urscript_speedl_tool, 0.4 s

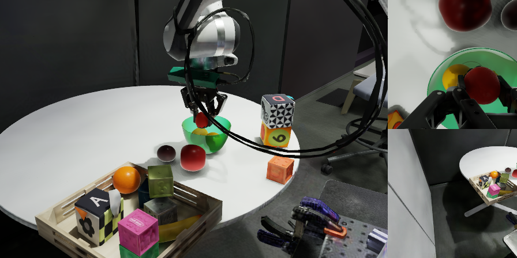R 27 457 989, -1 100 1, -88 -1 47, 43. Camera 570, 0 44 90, 100 0 0

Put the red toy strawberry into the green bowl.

speedl(in_tool([0.008, -0.016, 0.078, 0.00, 0.00, 0.07]), a=5)
rq_move(246)
